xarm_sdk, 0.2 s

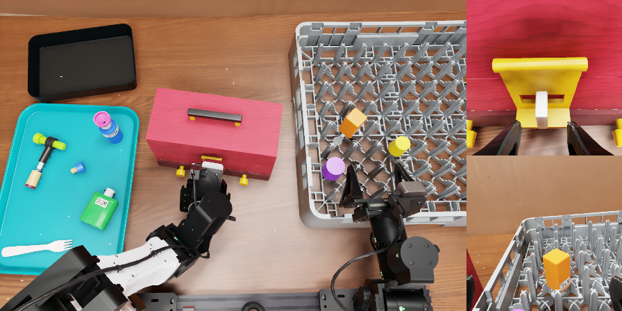R 246 -244 194, 100 6 -2, 6 -99 -11, 88. L 278 75 69, 83 -14 -53, -18 -98 -2, 30. Camera 32 36 907, 33 -1 -94, -2 -100 1
right.set_servo_cartesian([245.8, -244.0, 194.1, -100.8, -83.5, -75.6])
right.set_gripper_position(850)
left.set_servo_cartesian([278.0, 75.4, 69.0, -178.2, -57.7, -11.7])
left.set_gripper_position(290)

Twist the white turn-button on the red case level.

right.set_servo_cartesian([245.8, -244.0, 194.2, -100.6, -83.5, -75.9])
left.set_servo_cartesian([286.5, 73.3, 74.7, -177.9, -58.8, -11.5])
left.set_gripper_position(292)
